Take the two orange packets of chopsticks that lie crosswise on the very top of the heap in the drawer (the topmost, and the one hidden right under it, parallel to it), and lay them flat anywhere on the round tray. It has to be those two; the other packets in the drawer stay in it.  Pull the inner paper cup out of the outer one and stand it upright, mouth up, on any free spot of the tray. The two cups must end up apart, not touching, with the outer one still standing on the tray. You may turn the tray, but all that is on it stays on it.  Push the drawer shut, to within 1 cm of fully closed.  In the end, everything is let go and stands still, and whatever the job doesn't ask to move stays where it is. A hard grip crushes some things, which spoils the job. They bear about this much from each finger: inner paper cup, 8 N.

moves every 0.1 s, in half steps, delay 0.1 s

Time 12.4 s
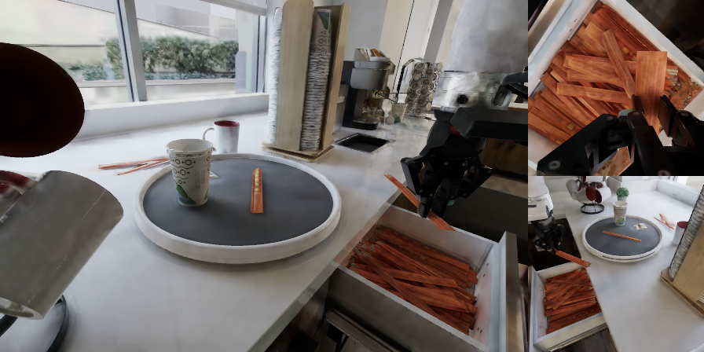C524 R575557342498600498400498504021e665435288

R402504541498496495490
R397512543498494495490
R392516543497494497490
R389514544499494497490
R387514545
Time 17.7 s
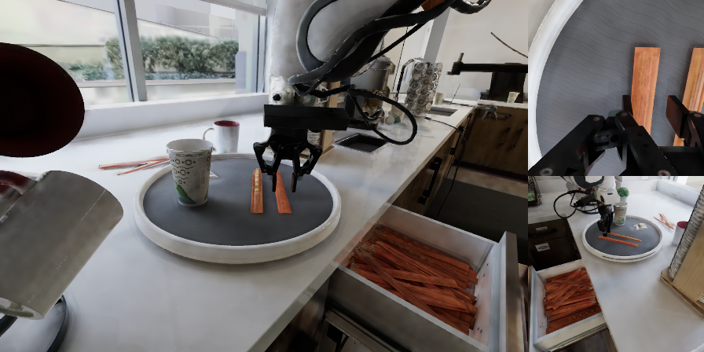C524 R517562368499600501400499492039e614445317

R622476446494486499500
R627486444494486499500
R603490453495490502500
R598490455496490505500
R598492455496488505500
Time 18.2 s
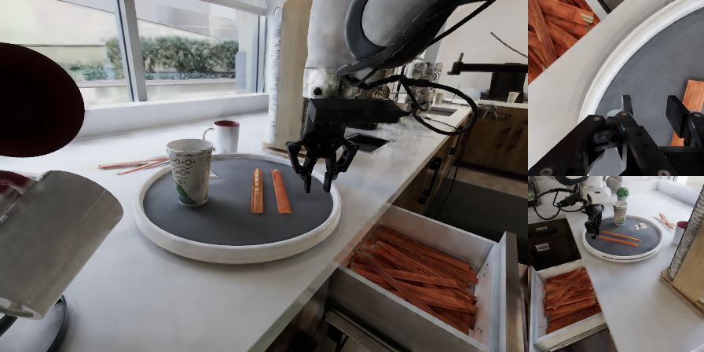C524 R533559361501600499401501483039e626438311

R606492452496486505500
R589492460496490505500
R592492459496490505500
R594492458497490507500
R602494455497488507500
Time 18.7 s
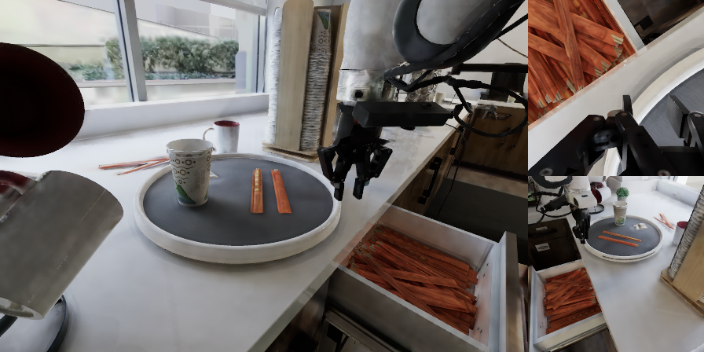C524 R547559355502600497403501476039e636435305

R588494461497490507500
R591500461497490505500
R592508459497490505500
R598518455497488505500
R581516463497492507500
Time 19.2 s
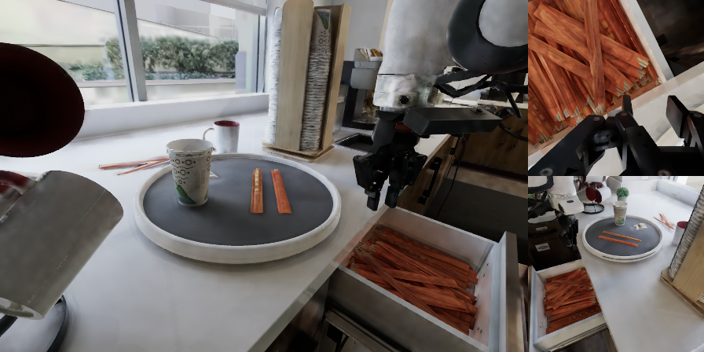C524 R561560348502600495405500468039e647433299

R576528465497492507500
R571540465498492508500
R574552464499492506500
R561544469497494505500
R551554471497496505500
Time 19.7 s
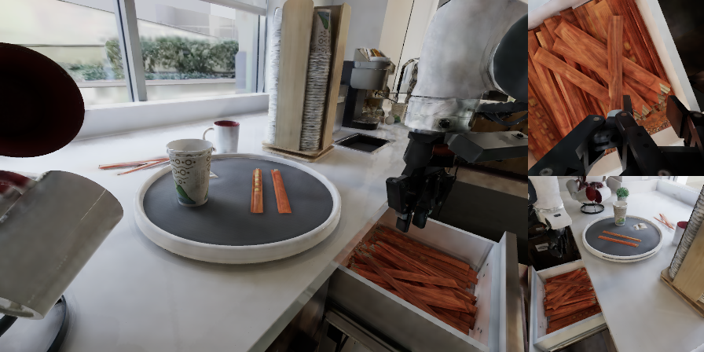C524 R573568343501600494407499462039e653433296

R541562477499498506500
R540576476499498506500
R532566479
R524572482
R515570487
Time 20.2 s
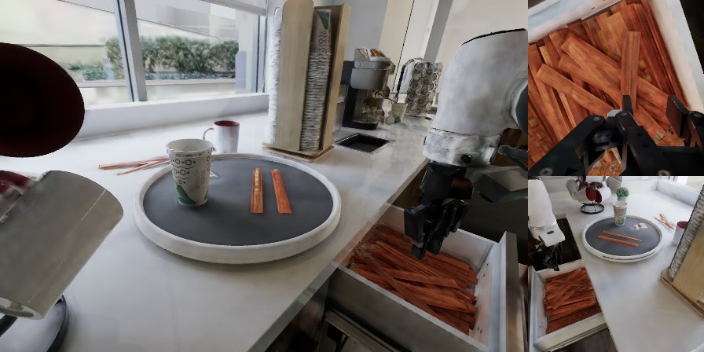C524 R580579339499600495408497460039e651433297

R511570490
R512566492
R511556494
R511546496
R508538497
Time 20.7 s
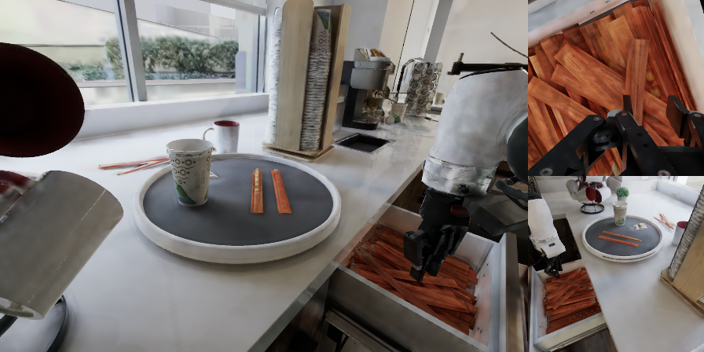C524 R582589338499600494408497460039e642434303

R507530499
R505526498
R505524498
R504522500
R504522500
